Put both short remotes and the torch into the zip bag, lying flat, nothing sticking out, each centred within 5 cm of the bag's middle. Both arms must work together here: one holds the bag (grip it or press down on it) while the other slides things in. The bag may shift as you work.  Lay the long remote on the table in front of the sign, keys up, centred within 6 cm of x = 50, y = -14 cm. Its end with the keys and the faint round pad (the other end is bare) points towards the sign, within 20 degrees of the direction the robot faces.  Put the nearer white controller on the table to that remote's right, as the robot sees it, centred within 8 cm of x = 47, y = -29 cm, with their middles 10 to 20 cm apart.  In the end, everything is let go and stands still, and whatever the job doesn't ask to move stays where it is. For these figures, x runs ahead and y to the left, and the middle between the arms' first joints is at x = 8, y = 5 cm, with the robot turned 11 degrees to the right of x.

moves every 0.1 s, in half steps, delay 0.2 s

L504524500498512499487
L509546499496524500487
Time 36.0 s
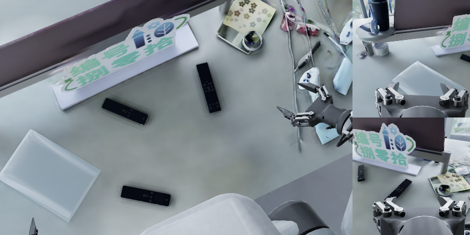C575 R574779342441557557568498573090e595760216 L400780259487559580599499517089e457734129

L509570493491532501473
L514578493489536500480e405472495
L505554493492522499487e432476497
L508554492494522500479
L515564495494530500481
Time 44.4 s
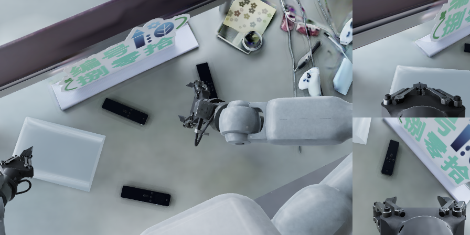C575 R499807338458583538525470592090e616708307 L395812312513570570598500482000e407755176

R422558320475492503500e429602514
R435544329476494501500e435596501
R442530343478496501500e440588492
R452520362480496502500e450576485
R463512381482496501500e460564481
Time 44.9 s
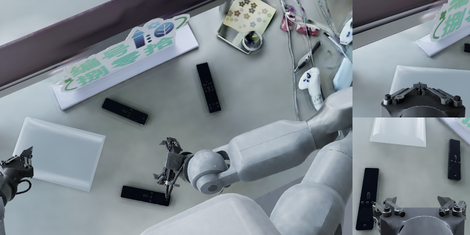C575 R482821298457588520522489597090e600730312 L395812312513570570598500482000e407755176

R472506406487498501500e469550481
R479500431488498502500e477538484
R486500455493498501500e487522490
R494498482e493510495
R497500492
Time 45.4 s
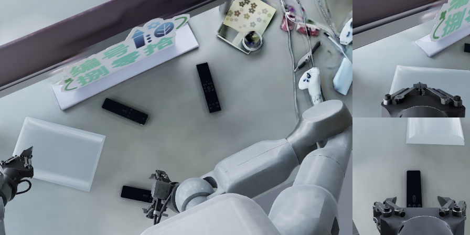C575 R477822278456589510520499598090e592742309 L395812312513570570598500482000e407755176

hold
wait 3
R503504499500500500486
R504508500500500500486
R506510500500500500489e490478524
R507512503e484470532
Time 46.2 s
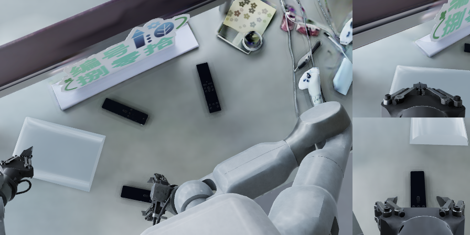C575 R476823277455589509520500598078e591742309 L395812312513570570598500482000e407755176

R507510509
R506508507
R506508502500500500482e485476524
R507510505500500500482e481470531
R505508509503498499488
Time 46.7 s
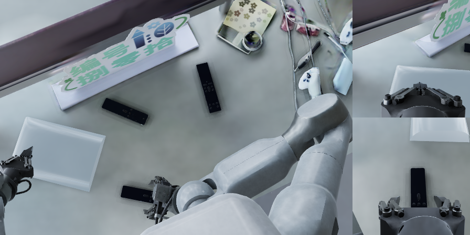C575 R478825276455589508520501598071e589738313 L395812312513570570598500482000e407755176

R504508506
R504508502e483480521
R506510502e481476525
R506510507
R502506505
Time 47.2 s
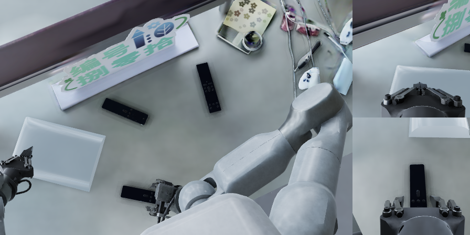C575 R479827277455589509520500598058e586734318 L395812312513570570598500482000e407755176

R501506503
R501508503e480484517
R500508500e476482520
R498508504
R498508504
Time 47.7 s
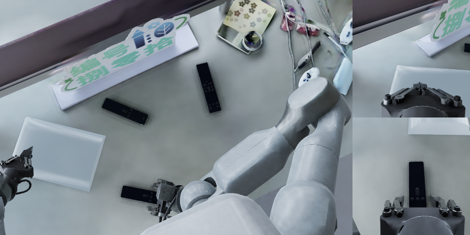C575 R480829277456589509520500598058e584732320 L395812312513570570598500482000e407755176

R499508502
R499508502e485492511
R500510500e482490512
R502510501
R500500500
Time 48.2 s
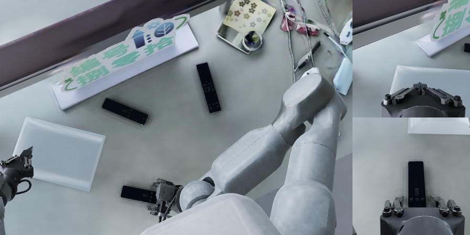C575 R479831277455589509520500598058e581730322 L395812312513570570598500482000e407755176

R500500500500500500500
hold
hold
R502498501
R502496501
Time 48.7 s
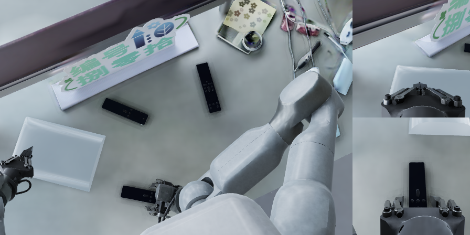C575 R478831277455589509519500598058e580730323 L395812312513570570598500482000e407755176

R502496501500500500460
R501496503500500500460
R501498503500500500460
R499498502500500500465
R500498500500500500464
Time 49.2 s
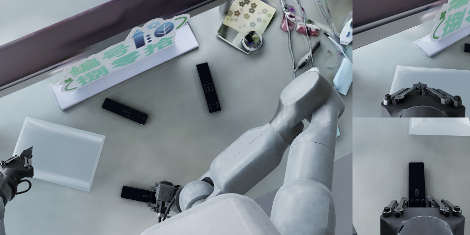C575 R479830277455589509519500598036e580729323 L395812312513570570598500482000e407755176

R500498500500500500464
R500470500
R499444502
R495454502
R496482505e494486508
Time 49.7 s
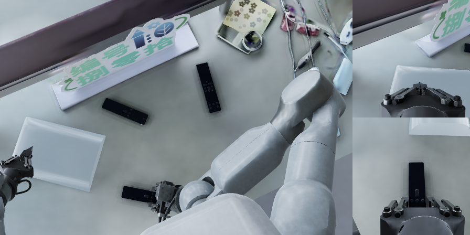C575 R479825277456589508519500598036e580728323 L395812312513570570598500482000e407755176

Re493492506
hold
hold
hold
R482504507 L491516511
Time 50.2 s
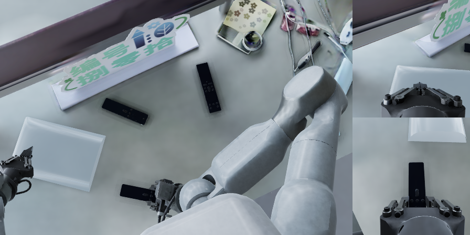C575 R479823278455589509519500598036e579726325 L395812312513570570598500482000e407755177

R464508519500504500490 L480532522
R447510532 L487544516
R446508531502504501490 L496546505
R453506528e451494514 L503542499e495498502
R466504518502502501490e459488515 L500526500e491492501
R473504517 L498514499
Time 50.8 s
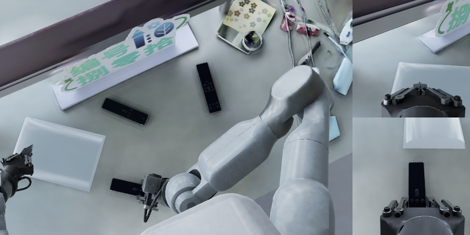C575 R469826283456589510523500597036e573727326 L393821315513570570598499483000e407757180

R477504514500502500490 L502508501
R479504513 L502506501
R480502511 L502504501
R485502509e477490508 L502504501e487490499
R487500510500502500490e477488508 L502504501e486488498
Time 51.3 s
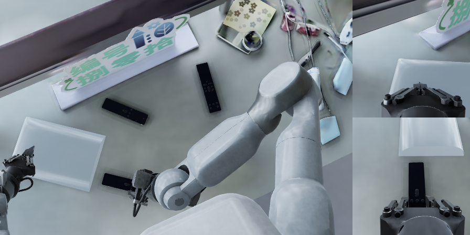C575 R464827286456589511524500597036e567726328 L393823315513570570598500483000e405756180

R488500508
R489502506 L501502503
R491502507 L499502502
R491500507
R493500506
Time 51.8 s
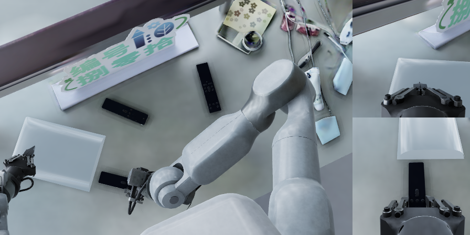C575 R461827287456589511524500597036e563725329 L393824315513570570598500483000e404754180

R497500503 Le492492499
Le492492499
hold
hold
hold
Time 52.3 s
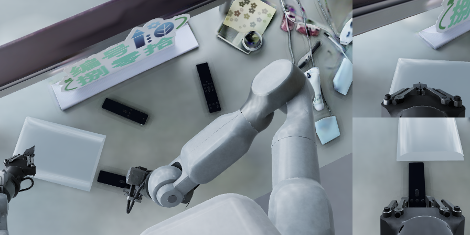C575 R461827288456589511524500597036e563725329 L393824315513570570598500482000e403754180

hold
L500504500
L500508500
L501510498
L500500500
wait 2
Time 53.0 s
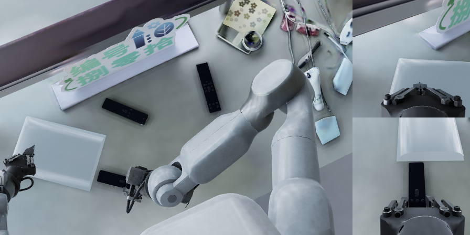C575 R461827288456589511524500597036e563725329 L393824315513570571598500482000e403754181

hold
L500502500
L500504500
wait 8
R478500510
R455500518
R435500527
R429502524
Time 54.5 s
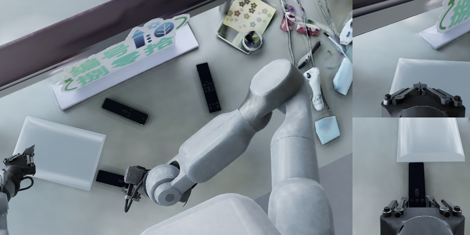C575 R457827290456589511525500597036e560725329 L393824316513570570598500482000e403754181

R452500517
R456502512e451488503
R450508511e443488502
R447506517
R459506511
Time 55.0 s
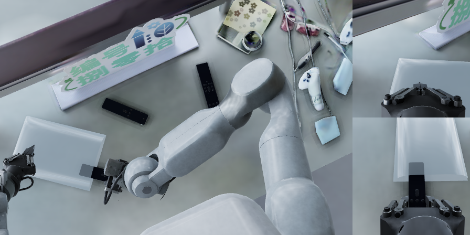C575 R444828294456589511525500597036e550725329 L393824316513570570598500482000e403754181

R480504502502502501514
R494500500500502500514
R500502496498500499512
hold
hold
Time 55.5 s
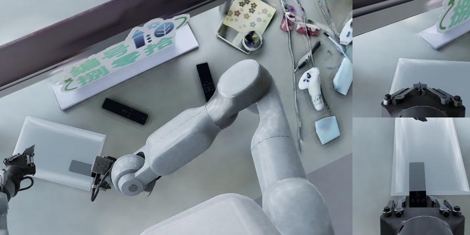C575 R438829295456589511525500597048e545725329 L393824316513570570598500482000e403754181

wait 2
R510500498504500510500
R518500494506500522500
R538510488504500526500
R543512490505500528500
R548514490507500529500
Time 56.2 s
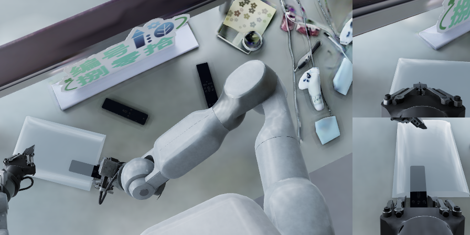C575 R438827295443581515525499597049e551727328 L393824316513570570598500482000e403754181

R548514488507502529500
R547514485505502528500
R547514487505500528500
R545516491507500529500
R546518493508502527500
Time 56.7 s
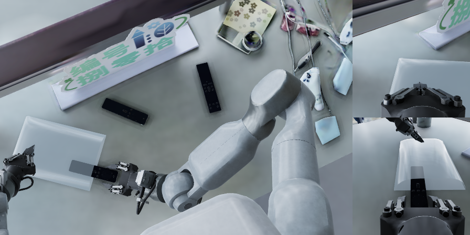C575 R445826293421558520525500597049e566732325 L393824316513570570598500482000e403754181

R535520493503502514500
R528518495502500512500
R519504497506500518500
R526514496505500513500
R522512494502500510500
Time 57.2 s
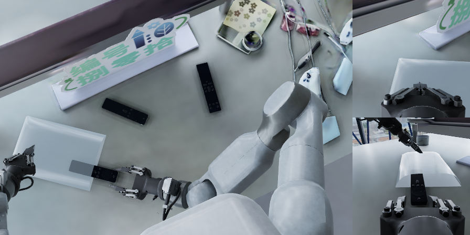C575 R451827292411540523525500597049e573738320 L393824316513570570598500482000e403754181

R515508500
R513508499502502505500
R512502498502500510500e523520477
R515506495502500512500e529522473
R519506501502502510500
